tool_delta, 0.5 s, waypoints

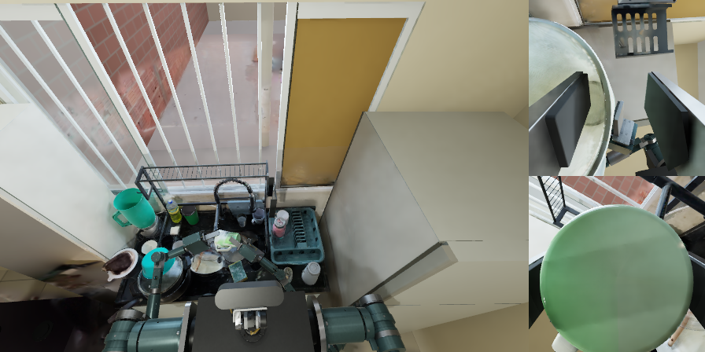R -143 1081 482, -80 -1 60, 26 89 37, 74. L -231 1051 496, 92 -15 36, -11 -99 -11, 35. Camera 1544, 1 76 65, 100 -1 0

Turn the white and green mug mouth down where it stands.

R512500480501501501459 L511499482500500500501
